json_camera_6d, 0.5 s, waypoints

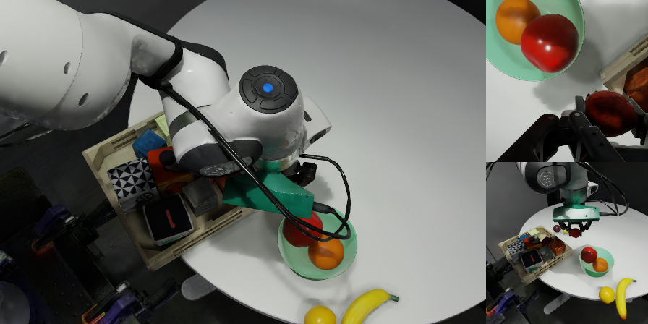R 60 36 915, 9 37 93, -97 -19 16, 45. Camera 986, 0 -49 -87
{"arm": {"position": [0.060, 0.036, 0.915], "rotation": [-0.231, 0.912, -0.339, -0.969, -0.186, 0.162], "gripper": 0.045}}

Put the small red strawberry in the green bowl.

{"arm": {"position": [0.096, 0.127, 0.854], "rotation": [-0.405, 0.880, -0.250, -0.903, -0.342, 0.258], "gripper": 0.005}}
